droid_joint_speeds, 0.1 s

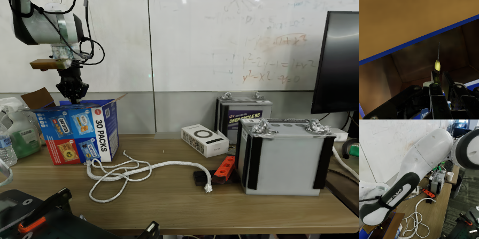R joints 8 38 39 -100 -30 127 46, 488 443 234, 0 -1 -100, -23 97 -1, 12. Camera 11 -261 424, 84 43 -33, 45 -89 -2

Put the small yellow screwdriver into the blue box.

[0.07, 0.26, -0.10, 0.06, -0.18, 0.17, 0.09, 1.00]
